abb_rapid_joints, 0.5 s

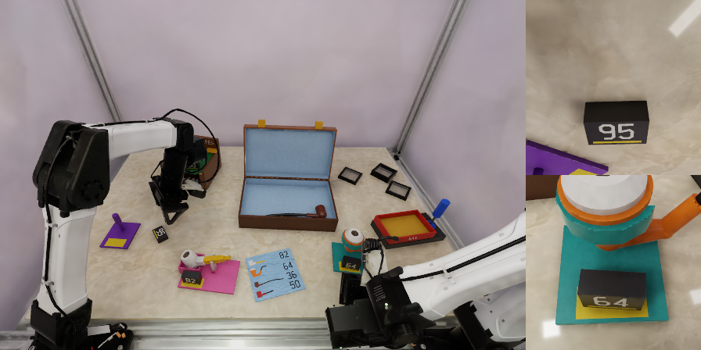R joints 91 91 41 -53 52 105, 125 -205 70, 78 -11 -61, -14 -99 0, 59. L joints -24 122 99 -85 -11 29, 316 292 87, -20 31 -93, -83 -56 -1, 75. Camera -172 28 638, 76 -1 -65, -1 -100 1
T_ROB_R: MoveAbsJ [91.0,90.7,41.4,-53.4,51.6,105.2], vmax, fine, tool0;
T_ROB_R: g_MoveTo 59.1;
T_ROB_L: MoveAbsJ [-24.3,121.7,98.5,-85.4,-11.4,29.3], vmax, fine, tool0;
T_ROB_L: g_MoveTo 74.6;

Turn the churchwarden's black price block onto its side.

T_ROB_R: g_MoveTo 60.2;
T_ROB_L: MoveAbsJ [-23.5,120.8,92.0,-81.2,-11.6,29.8], vmax, fine, tool0;
T_ROB_L: g_MoveTo 75.7;
